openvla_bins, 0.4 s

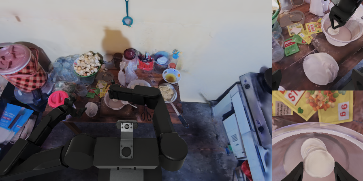R -159 48 1291, -7 37 93, 97 -21 15, 43. L -374 95 1089, 48 -27 83, 80 52 -29, 99. Camera 1219, 1 -51 -86

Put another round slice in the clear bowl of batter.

128 128 128 129 129 128 149 128 128 128 128 128 128 253
